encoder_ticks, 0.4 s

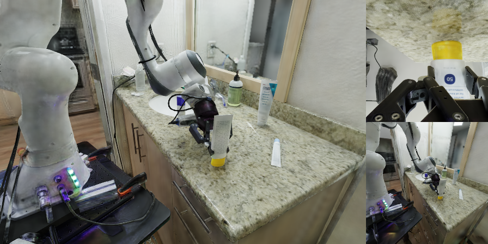R joints 19 22 -41 -137 -56 123 142, 333 -334 56, -44 -73 -53, 86 -51 -2, 44. Camera -92 -594 388, 65 62 -44, 69 -72 0
2270,2293,1584,491,1414,3453,3663,44

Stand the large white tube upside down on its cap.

2275,2290,1583,492,1408,3457,3672,4
